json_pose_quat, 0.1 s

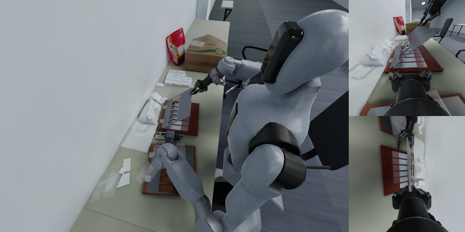R 340 -381 173, 65 8 -76, 75 7 65, 13. L 395 -154 22, 10 -86 -50, -99 -11 -1, 90. Camera 224 486 876, 18 -66 -73, -96 -26 0
{"right": {"position": [0.340, -0.381, 0.173], "rotation": [0.228, 0.628, 0.696, 0.263], "gripper": 0.013}, "left": {"position": [0.395, -0.154, 0.022], "rotation": [0.330, 0.645, -0.578, 0.375], "gripper": 0.090}}

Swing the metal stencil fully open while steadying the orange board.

{"right": {"position": [0.384, -0.376, 0.215], "rotation": [0.209, 0.632, 0.708, 0.237], "gripper": 0.011}, "left": {"position": [0.393, -0.151, 0.012], "rotation": [0.326, 0.654, -0.576, 0.367]}}
